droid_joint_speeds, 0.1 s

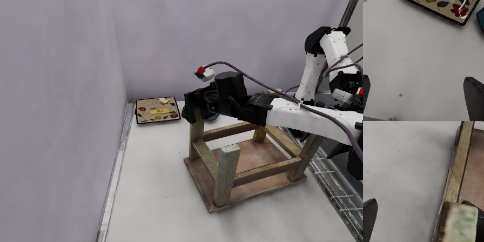R joints 82 80 52 8 51 16, 174 61 218, 85 49 -21, 50 -87 0, 74. L joints -38 135 128 -12 14 5, 505 -144 216, 57 -76 -31, -80 -60 0, 85. Camera 583 472 644, -5 -79 -61, -100 6 0

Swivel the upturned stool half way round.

[0.00, -0.01, 0.00, -0.02, 0.00, 0.00, 0.12, 0.00, 0.00, -0.01, 0.00, 0.00, 0.00, 0.00]
